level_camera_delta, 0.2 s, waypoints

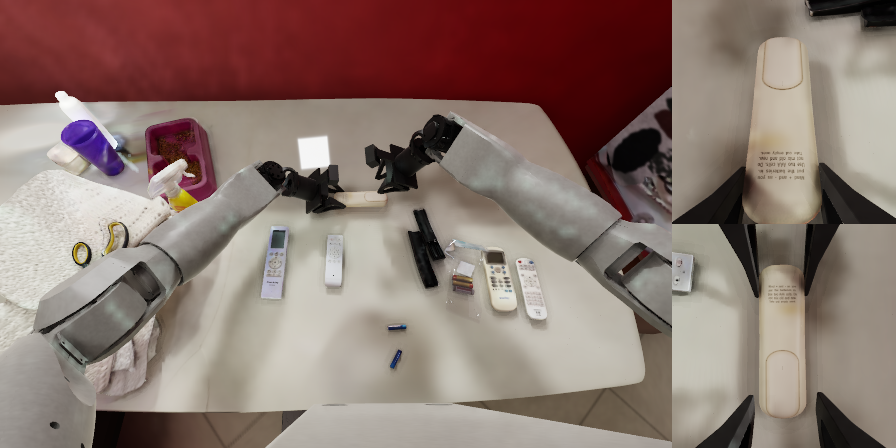R 111 708 452, -50 87 0, -4 -3 100, 38. L 11 775 447, 81 58 6, 5 4 -100, 44. Base. Head 0 65. Camera 810, 0 90 43, 100 0 0

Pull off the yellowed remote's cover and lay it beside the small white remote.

R501513501499501500499 L498508500499500501456 B500500500
